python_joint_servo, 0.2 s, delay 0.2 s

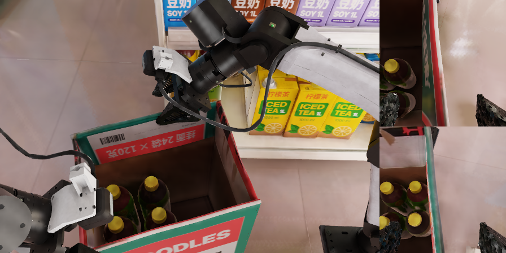R joints 64 110 122 -59 -26 -27, 145 57 435, -13 73 -67, 98 19 2, 68. L joints -122 75 89 -68 -24 -39, -106 120 433, 6 -67 -74, -97 -21 11, 66. Camera -267 -15 925, 60 2 -80, 4 -100 0
right.servo_j([1.124, 1.925, 2.125, -1.034, -0.446, -0.474])
right.gripper.move(0.068)
left.servo_j([-2.135, 1.311, 1.549, -1.187, -0.419, -0.685])
left.gripper.move(0.066)

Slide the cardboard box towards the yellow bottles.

right.servo_j([1.128, 1.938, 2.143, -1.016, -0.479, -0.493])
right.gripper.move(0.067)
left.servo_j([-2.143, 1.314, 1.567, -1.173, -0.424, -0.679])
